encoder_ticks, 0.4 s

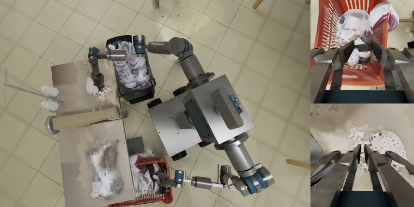R joints 143 -51 -102 -44 51 88 -60, 574 -531 48, 27 23 -94, 66 -75 1, 9. L joints -84 -79 121 -96 3 58 -19, 482 312 -104, 46 -12 -88, -28 -96 -1, 46. Torso joints 23. Base. Camera 306 -40 1394, -7 -14 -99, -90 43 0
3671,1468,885,1545,2629,3049,1365,9,1097,1148,3426,954,2085,2708,1837,46,23,0,0,2048

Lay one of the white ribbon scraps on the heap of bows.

3688,1472,884,1585,2629,3041,1335,0,1097,1148,3426,954,2085,2708,1837,48,23,0,0,2048
